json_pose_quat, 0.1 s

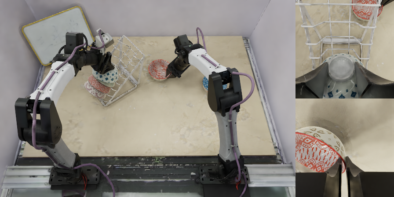R 471 -100 50, 29 19 -94, -63 -70 -34, 5. L 437 176 195, 53 -65 -55, -77 -63 0, 48. Camera -165 15 963, 48 -1 -87, 0 -100 1
{"right": {"position": [0.471, -0.100, 0.050], "rotation": [0.146, -0.915, 0.362, -0.101], "gripper": 0.005}, "left": {"position": [0.437, 0.176, 0.195], "rotation": [0.204, 0.794, -0.377, 0.431], "gripper": 0.048}}

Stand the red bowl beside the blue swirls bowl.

{"right": {"position": [0.472, -0.101, 0.054], "rotation": [0.146, -0.914, 0.362, -0.106], "gripper": 0.000}, "left": {"position": [0.440, 0.173, 0.183], "rotation": [0.186, 0.814, -0.384, 0.393], "gripper": 0.005}}
